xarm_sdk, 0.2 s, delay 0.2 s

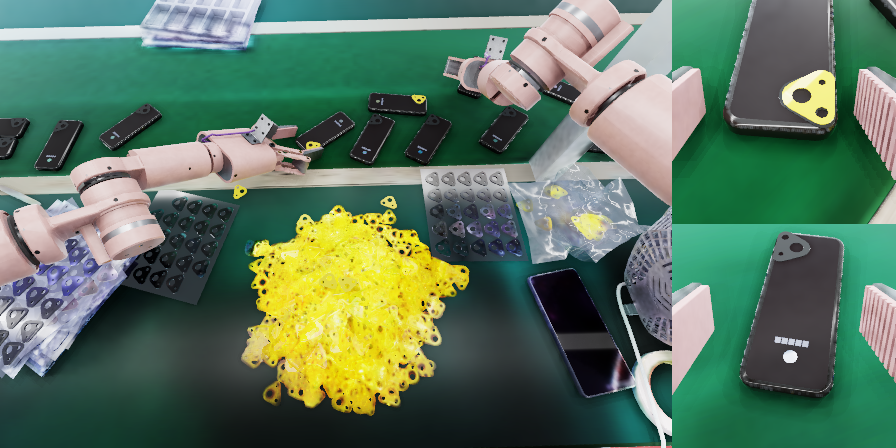R 734 -408 43, 77 -25 -59, -32 -95 -1, 61. L 600 -78 13, 57 -63 -53, -74 -68 1, 63. Camera 195 -128 497, 44 0 -90, -3 -100 -1
right.set_servo_cartesian([734.1, -408.3, 42.8, -179.1, -54.2, -19.4])
right.set_gripper_position(642)
left.set_servo_cartesian([600.1, -78.2, 12.6, 179.4, -57.8, -47.0])
left.set_gripper_position(656)

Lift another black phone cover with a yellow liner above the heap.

right.set_servo_cartesian([734.1, -408.2, 42.8, -179.0, -54.2, -19.4])
right.set_gripper_position(650)
left.set_servo_cartesian([599.0, -79.0, 12.9, 178.9, -57.6, -46.6])
left.set_gripper_position(360)
